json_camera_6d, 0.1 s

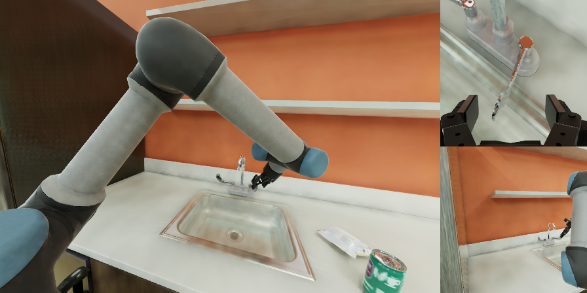R 194 195 695, -29 71 64, 90 -1 43, 60. Camera 394, 5 -99 -16
{"arm": {"position": [0.194, 0.195, 0.695], "rotation": [-0.316, -0.704, 0.635, 0.902, -0.015, 0.432], "gripper": 0.060}}

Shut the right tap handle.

{"arm": {"position": [0.227, 0.197, 0.709], "rotation": [-0.412, -0.698, 0.586, 0.839, -0.040, 0.543], "gripper": 0.030}}
